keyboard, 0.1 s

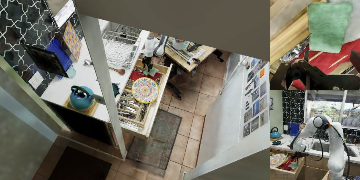R 104 1546 1167, -9 94 -33, 53 -24 -81, 76. Camera 1693, -1 86 51, 100 1 0

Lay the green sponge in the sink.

> a1 f6 s2 x1
